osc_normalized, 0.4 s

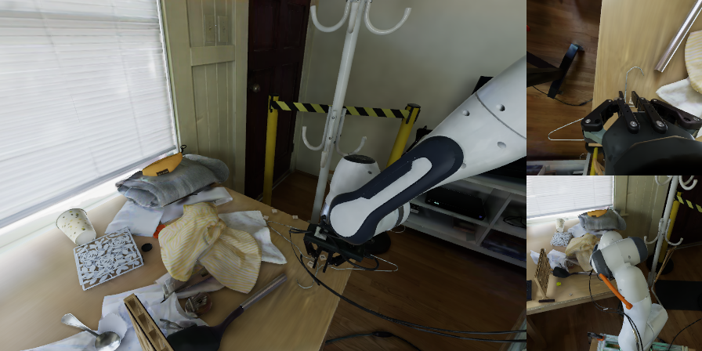R 465 250 48, 1 11 -99, 81 58 7, 25. Camera 146 672 642, 72 -47 -52, -52 -85 5

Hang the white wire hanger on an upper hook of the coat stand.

[-0.023, 0.075, -0.019, -0.050, 0.007, 0.025, 0.43]
